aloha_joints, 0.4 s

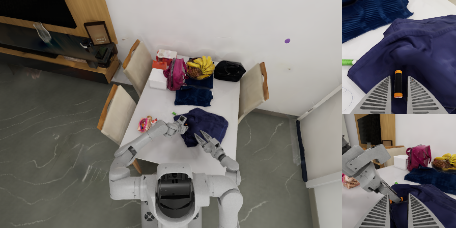R joints -95 -3 23 -135 6 -15 46, 417 -202 156, 82 48 -30, 51 -86 0, 38. L joints 15 19 55 -100 -74 61 43, 535 -118 48, 48 -37 -80, -61 -79 1, 33. Camera -119 20 1330, 51 -2 -86, -3 -100 1
[0.259, 0.327, 0.959, -1.743, -1.291, 1.057, 0.742, 0.27, -1.652, -0.048, 0.408, -2.354, 0.100, -0.264, 0.809, 0.32]

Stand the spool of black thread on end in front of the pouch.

[0.255, 0.326, 0.981, -1.717, -1.256, 1.028, 0.709, 0.27, -1.652, -0.048, 0.408, -2.354, 0.100, -0.264, 0.809, 0.33]
